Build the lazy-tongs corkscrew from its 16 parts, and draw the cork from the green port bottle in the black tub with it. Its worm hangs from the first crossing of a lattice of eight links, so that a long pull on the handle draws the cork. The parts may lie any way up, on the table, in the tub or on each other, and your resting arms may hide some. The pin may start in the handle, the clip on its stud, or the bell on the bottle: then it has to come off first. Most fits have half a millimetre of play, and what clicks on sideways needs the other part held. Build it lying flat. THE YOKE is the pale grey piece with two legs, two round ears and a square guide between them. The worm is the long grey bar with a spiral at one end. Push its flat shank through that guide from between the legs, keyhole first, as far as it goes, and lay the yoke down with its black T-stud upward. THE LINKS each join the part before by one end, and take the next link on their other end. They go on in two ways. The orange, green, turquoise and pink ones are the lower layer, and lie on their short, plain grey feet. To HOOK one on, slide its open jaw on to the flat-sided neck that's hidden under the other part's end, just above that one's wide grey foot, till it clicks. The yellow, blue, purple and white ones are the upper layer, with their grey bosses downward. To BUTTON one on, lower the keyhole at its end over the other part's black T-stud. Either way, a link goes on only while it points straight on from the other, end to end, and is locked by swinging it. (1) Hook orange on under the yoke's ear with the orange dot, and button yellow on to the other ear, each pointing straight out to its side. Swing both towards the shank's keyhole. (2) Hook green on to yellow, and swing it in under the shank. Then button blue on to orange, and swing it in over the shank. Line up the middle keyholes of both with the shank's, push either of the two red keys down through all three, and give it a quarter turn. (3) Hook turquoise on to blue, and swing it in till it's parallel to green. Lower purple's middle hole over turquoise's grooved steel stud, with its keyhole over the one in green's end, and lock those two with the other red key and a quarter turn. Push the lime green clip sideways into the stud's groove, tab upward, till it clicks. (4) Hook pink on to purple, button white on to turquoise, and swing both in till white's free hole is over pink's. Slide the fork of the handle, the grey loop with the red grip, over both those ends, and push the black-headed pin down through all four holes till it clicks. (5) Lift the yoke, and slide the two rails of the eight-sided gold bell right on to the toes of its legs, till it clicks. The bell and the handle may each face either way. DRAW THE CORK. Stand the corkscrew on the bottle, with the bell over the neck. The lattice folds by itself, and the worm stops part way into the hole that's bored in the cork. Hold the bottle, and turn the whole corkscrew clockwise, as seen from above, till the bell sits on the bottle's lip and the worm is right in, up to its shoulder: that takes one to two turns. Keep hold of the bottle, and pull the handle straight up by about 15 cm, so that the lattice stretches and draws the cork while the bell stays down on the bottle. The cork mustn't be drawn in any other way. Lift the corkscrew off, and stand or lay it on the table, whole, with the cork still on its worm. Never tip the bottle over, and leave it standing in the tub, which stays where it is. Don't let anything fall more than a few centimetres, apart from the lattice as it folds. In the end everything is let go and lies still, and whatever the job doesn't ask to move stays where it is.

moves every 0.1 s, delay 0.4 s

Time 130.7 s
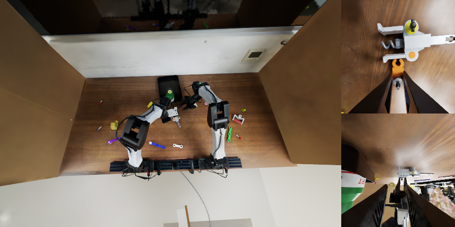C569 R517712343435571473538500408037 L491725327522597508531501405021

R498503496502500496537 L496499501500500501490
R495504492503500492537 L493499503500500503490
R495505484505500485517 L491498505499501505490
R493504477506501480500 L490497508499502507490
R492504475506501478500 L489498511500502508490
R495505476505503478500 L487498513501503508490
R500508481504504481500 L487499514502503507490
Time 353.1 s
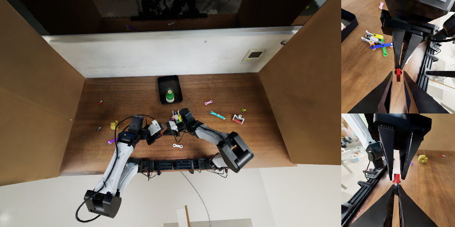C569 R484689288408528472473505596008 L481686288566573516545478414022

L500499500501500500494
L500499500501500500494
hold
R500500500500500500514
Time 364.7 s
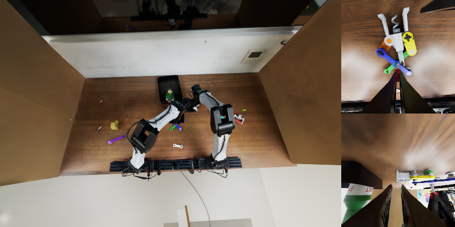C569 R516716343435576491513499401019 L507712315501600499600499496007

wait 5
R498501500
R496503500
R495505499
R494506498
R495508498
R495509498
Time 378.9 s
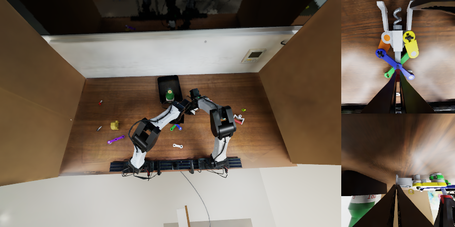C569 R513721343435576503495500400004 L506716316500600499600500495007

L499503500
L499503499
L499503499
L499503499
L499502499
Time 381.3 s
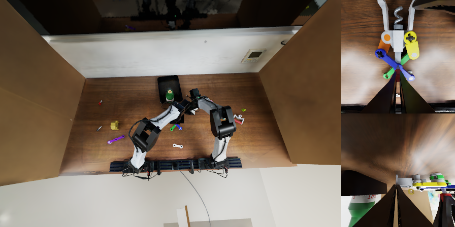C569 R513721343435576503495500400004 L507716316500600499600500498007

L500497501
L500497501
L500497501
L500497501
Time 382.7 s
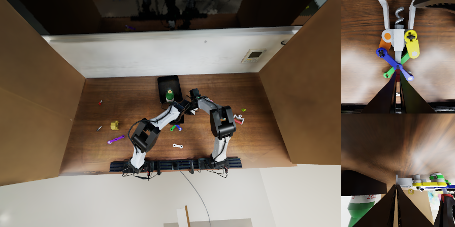C569 R513721342435576503495500400004 L506716315501600498600499499007

L500502499
L500504499
L500505499
L500506499
L500507500
L500508499
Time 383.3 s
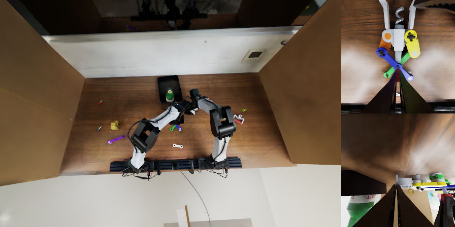C569 R513721342435576503495499400004 L506716315501600499600499499007

L500509499
L499510499
L499511499
L499513499
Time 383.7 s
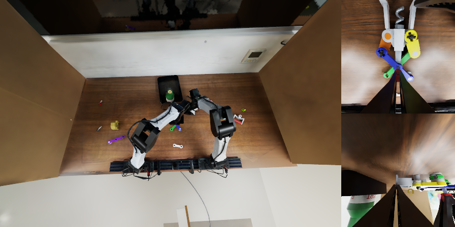C569 R513721342435576503495499400004 L506716315501600499600499499007

L499512499
L499511499
L499510499
L499510499
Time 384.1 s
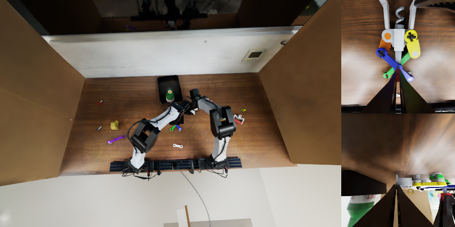C569 R513721342435576503495499400004 L506717315501600499600499499007

L499510499
L499510499
L499509499
L499509499
L499508499
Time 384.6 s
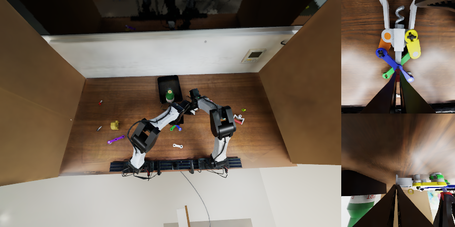C569 R513721342435576503495499400004 L506717315502600499600498500007

L499506499
L499502499
hold
hold
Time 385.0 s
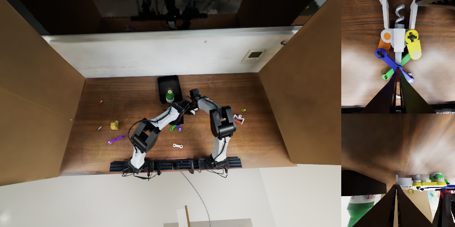C569 R513721342435576503495499400004 L506718315501600499600499500007

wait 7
R500501500500500500520
R500501500500500500520
R500500499499499501514
R496500495498498502500
R494499495498498502500
R494499495498498502500
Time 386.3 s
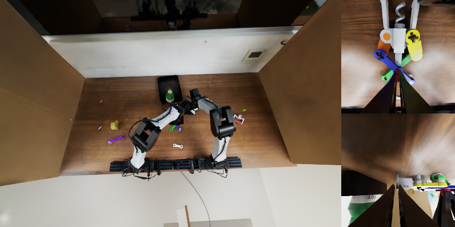C569 R514721343436576504494501400016 L506719315501600499600499500007

R495499496498498502500
R496499497
R497500498
R498501498
R498502498
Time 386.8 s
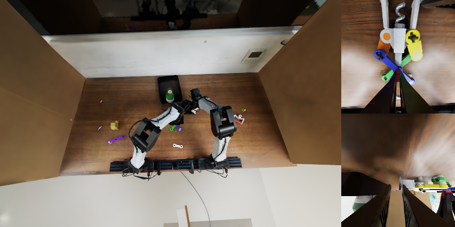C569 R515721344436577505494501400023 L506719315501600499600499500007

R499502499
R499503498
R499502499
hold
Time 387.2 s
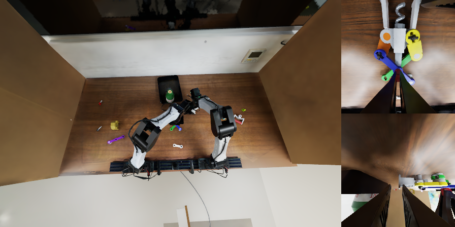C569 R514720344435576504495501400023 L506719315501600499600499500007

hold
R501498499
R503496499
R507491500
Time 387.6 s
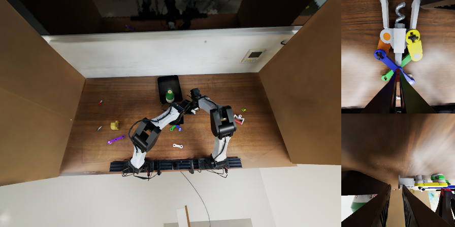C569 R514721343435576504495500400023 L506719315501600499600499500007

R511486501
R515479503
R518473506504501501500
R523466508506501502500 L500501500500507500494
R525461510507501502500 L499501500500515501494
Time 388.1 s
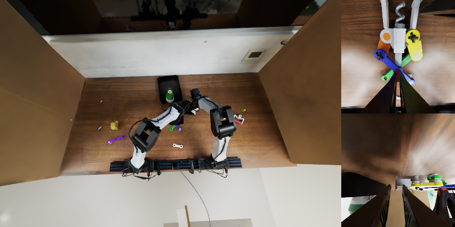C569 R515721342435576501496497400023 L506719315501600499600499500007

R531459508508500502500 L499501500500520501494
R536459506508500501500 L499501500501523501494
R531465505508499501500 L500501500500520501494
R533470502509499501500 L499501500500521501494
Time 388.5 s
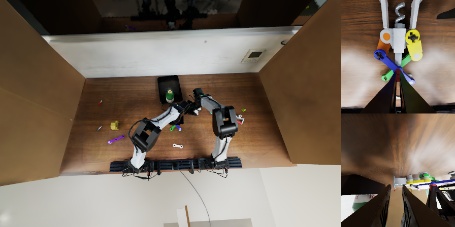C569 R520718340436577498495493400023 L506719315501600499600499498007

R536474497509499501500 L500501500500522501494
R534478495508499501500 L500501500500520501494
R533483492507499500500 L500501501500519501494
R528489488505498500500 L500501500500518501494
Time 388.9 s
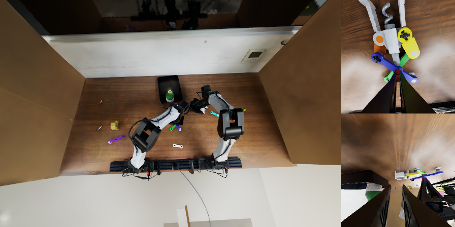C569 R530711340435576498494493400023 L506719315501600499598499480007

R526491486504499500500 L500501501501517501494
R524493485504499500500 L500501501500515501494
R516493488503499500500 L500501501500511501494
R513494489503499500500 L500501501501511501494
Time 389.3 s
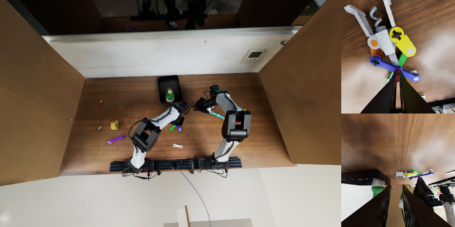C569 R540707339435576501494496400023 L506719315501600498593499463007

R512494489 L500501501501511501494
R513494489 L499501501500511501494
R513494489 L499501500500511501494
R511494489 L500501501501511501494
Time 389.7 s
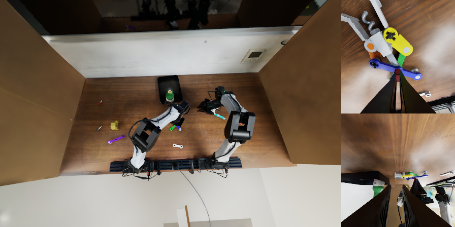C569 R547706337435576501495498400023 L506719315501600498588499453007

R511494489 L500501501501510501494
R509494490 L499501501501509501494
R507494491 L499501501500514501494
R505494492 L499501500500520502494
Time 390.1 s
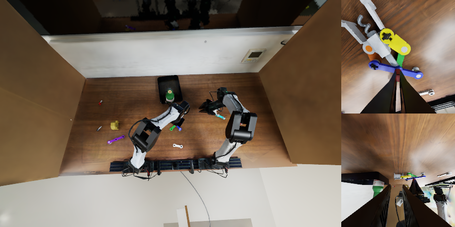C569 R550706336435576501496498400023 L506719315501600498584498445007

R504494492 L499501501501525502494
R504494492 L500501502501528501494
R504494492 L500501502501529502494
R503495495 L500501502501530502494
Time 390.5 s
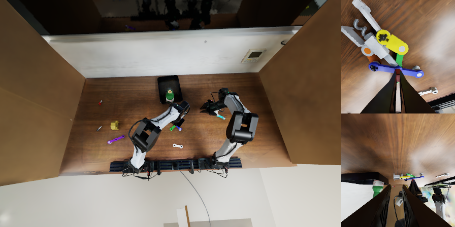C569 R551706335434575502496499400023 L506719315501600498578498438007

R502497497 L500501502501530502494
R501500498 L499501502501530502494
L500501502501530502494
L500501503501530502494
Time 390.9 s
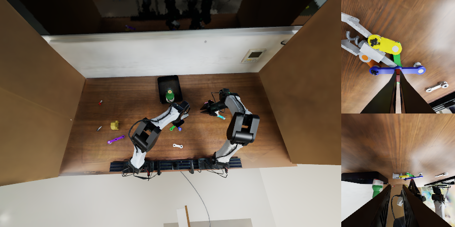C569 R552705333434575503496500400023 L506719315500600498562498421007

L500501503502530502494
L500501503502530502494
L500501503502530502494
L499501502501529502494
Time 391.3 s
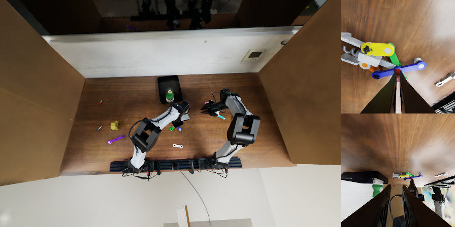C569 R552705333434575503496500400023 L506719315500600499539499408007

L499501502501522502494
L499501503501514501494
L500501503501508501494
L499501503501505501494
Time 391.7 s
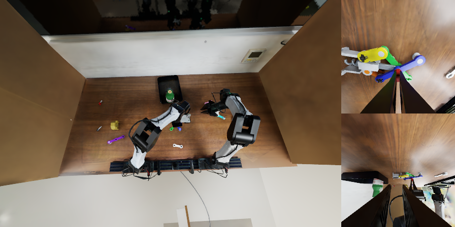C569 R552705333434575503496500400023 L506719315499600499513499401007

L499501503501503501494
L499501503501503501494
L499501503
L499501503
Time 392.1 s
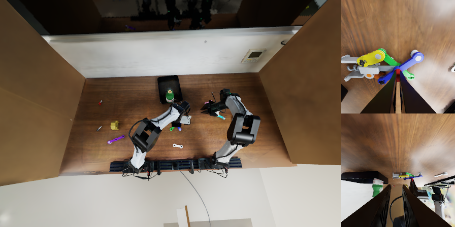C569 R552705333434575503496500400023 L506719315499600499500499400007

L499501503
L499501503
L499501503
L499501503
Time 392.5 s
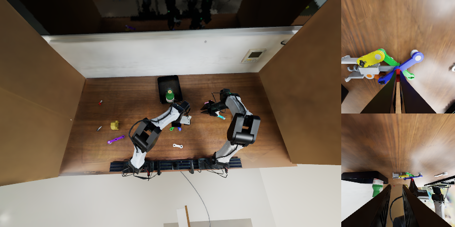C569 R552705333434575503496500400023 L506719315499600499499499400007

L499501503
L499501503501502501521
L499501503501501501521
L500500503502501501515
L501496503
L501496503
L502495503
L502495503
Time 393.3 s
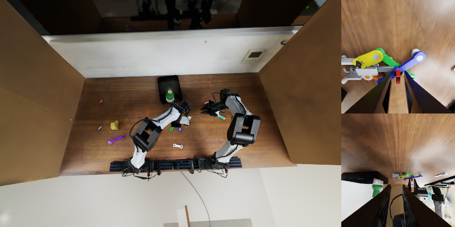C569 R552705333435576503496500400023 L506720315497600498498498400026

L502495503
L502495503
L502495503
L502496503
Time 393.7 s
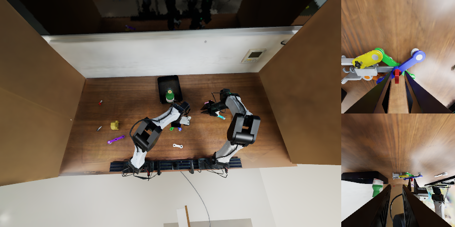C569 R552705333435576503496500400023 L505721315497600498497498400026

L502496502
L502496502
L502496502
L501496501
L501496501
L501496501
L501496501
L501496501
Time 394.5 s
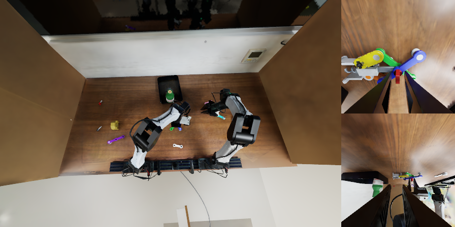C569 R552705333435576503496500400023 L506721315497600499497499400026

L501496501
L501496501
L501497501
L501498501
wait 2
R497501497502496499500 L500497500
R493501493504491497500 L500494500
R490501488506484496500 L500489501
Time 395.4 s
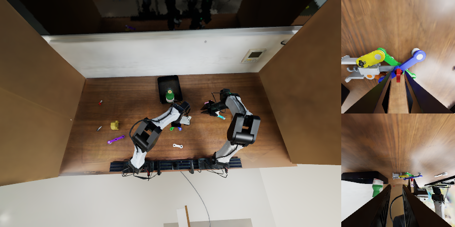C569 R552705333435576503496500400023 L506720315498600500497500400026

R487502484508480495500 L501486501
R485503482510476494500 L503482503
R485504482510475494500 L504480504
R486504482511474494500 L504476504
R486504482511474494500 L503474504
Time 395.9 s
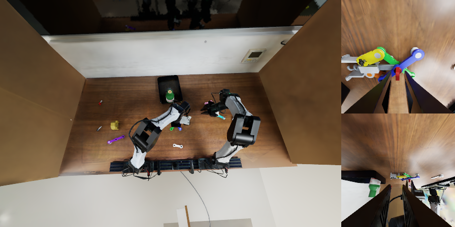C569 R552705331436577500503503400023 L505719315497600500497500400026

R486504481510474494500 L504471504
R487503482510474494500 L504470504
R487504482510473495500 L496479503502495498500
R488505482510473495500 L487488502501489498500
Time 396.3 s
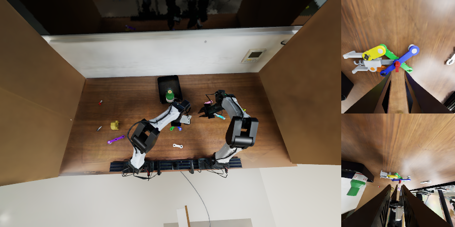C569 R547705325441581494527512404023 L505713315497600499497499400026

R488505482510473495500 L477494497500482499500
R488504482510473496500 L466501492498476500500
R488504482510473496500 L463504491498473500500
R488504483510473496500 L463503491498472500500
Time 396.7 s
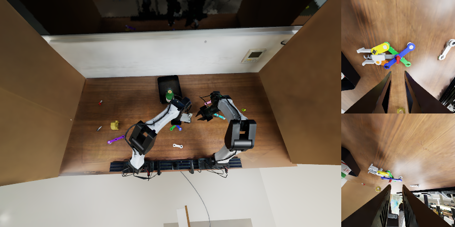C569 R543705319448585488551519416023 L505705315498600501498501400026

R488504483509473496500 L464503490498472499500
R488504484510474496500 L465503490498472499500
R488505484509474497500 L465504490498472499500
R488504483509474497500 L466504490498472499500
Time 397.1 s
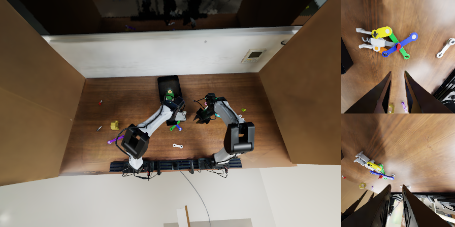C569 R539706313455588483572524434023 L495703313498600501519502402026

R488504485509473497500 L466504490498472499500
R488505485510473497500 L466504490498472499500
R488505486510473497500 L466504490498472498500
R488505486509473497500 L466504489498472498500
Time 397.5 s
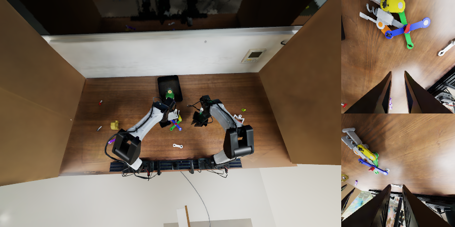C569 R535706307463591480587526457023 L483702311499600502544502410026

R488504487509473498510 L471505490498474498500
R488505487509473498510 L475505490497477498500
R488504486509473498505 L485506493497484498500
R487504486509473498500 L493507494497490499500
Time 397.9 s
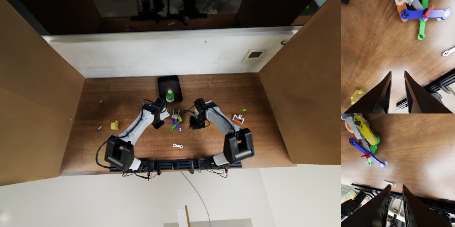C569 R531706301471593479595526484023 L472701309499600502567502426026

R487504487509474498500 L499507494497495499500
R487505487509474498500 L500507495497497499500
R488505487509474498500 L500506495497497499500
R488505486508474498500 L500506495497498499500
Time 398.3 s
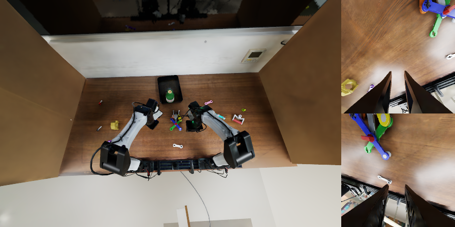C569 R527707296478595479596525512033 L464701308499600503581502441026

R488504487508474498500 L500506496497498499500
R488504487508474498500 L500504498
R487504487508473498500 L500503499
R487504486508473498500 L500503499
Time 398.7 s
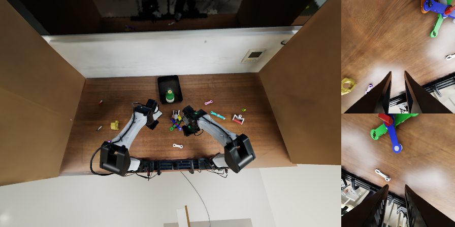C569 R523707291485597482590521539033 L464701307499600502582502443026

R487504487508474498500 L500503500
R488504487508474498500 L499503500
R488504487508474498500 L499503500
R487504487507474498500 L500502500
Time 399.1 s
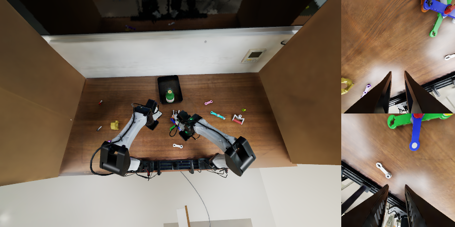C569 R520708285491598485576516563033 L464702306500600501583500444026

R487504487507474498500
R487504487507474499500
R487509488507475499500
R489512489507478498500
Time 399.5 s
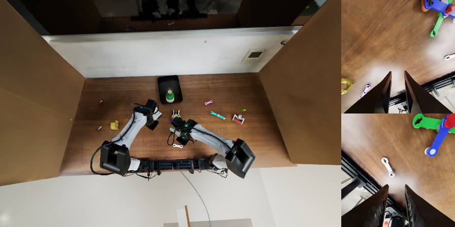C569 R516708280496599490557510582033 L464702306500600500583500444026

R492511492505484498500
R496513496503490498500
R497515499502494498500
R498516499501496498500
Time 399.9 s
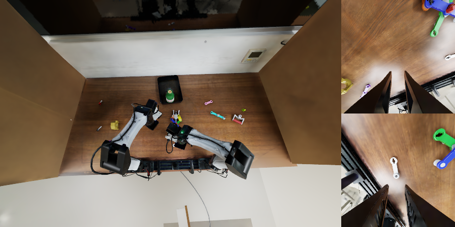C569 R512709275498600496534504594033 L464702306500600500583500444026

R499516498500497498500
R499517497499498497500
R499518497499498497500
R498516498499498497500
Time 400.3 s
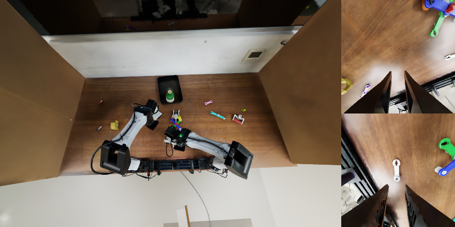C569 R511711274498600500524501597033 L464702306500600500583500444026

R499513497499498497500
R499510498
R499509498
R499509498
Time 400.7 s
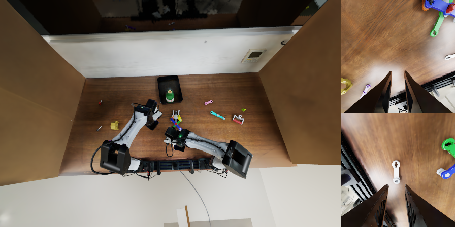C569 R511714275498600500524501597033 L464702306500600500583500444026

R498509498
R499507497
R500504498
hold
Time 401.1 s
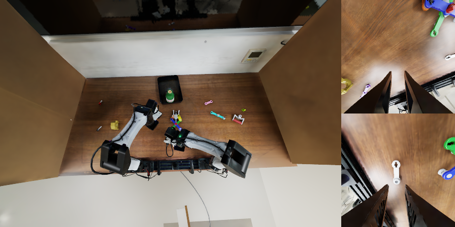C569 R511715274498600500523501597033 L464702306500600500583500444026

hold
hold
hold
R497506500500499501500
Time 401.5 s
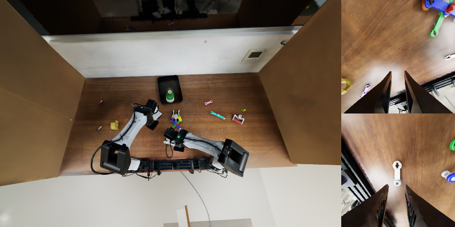C569 R511717274500600499522501598033 L464702306500600500583500444026

R495512501500498502500
R497516500
R499516498
R500513498
R500510498
R500506498
